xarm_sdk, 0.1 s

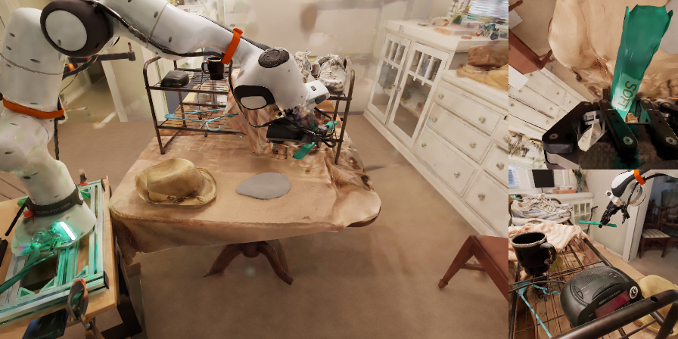R 767 -194 249, 54 12 -83, -47 86 -18, 32. Camera 270 -804 675, 35 74 -57, 91 -42 0
arm.set_servo_cartesian([766.9, -194.0, 249.0, -167.8, 31.5, -145.1])
arm.set_gripper_position(305)

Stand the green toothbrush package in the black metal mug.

arm.set_servo_cartesian([729.1, -154.9, 311.7, -163.9, 26.6, -130.1])
arm.set_gripper_position(0)
